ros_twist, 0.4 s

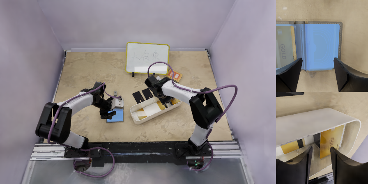R 289 -195 71, 38 -39 -84, 35 -78 52, 37. L 217 166 33, -3 -56 -83, -100 -4 6, 63. Camera -159 13 957, 49 -1 -87, -1 -100 1

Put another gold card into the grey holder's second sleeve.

right_twist: {linear: {x: 0.005, y: -0.011, z: -0.006}, angular: {x: -0.05, y: 0.00, z: 0.03}}
right_gripper: {position: 0.027}
left_twist: {linear: {x: 0.000, y: 0.000, z: 0.000}, angular: {x: 0.00, y: 0.00, z: 0.00}}
left_gripper: {position: 0.064}
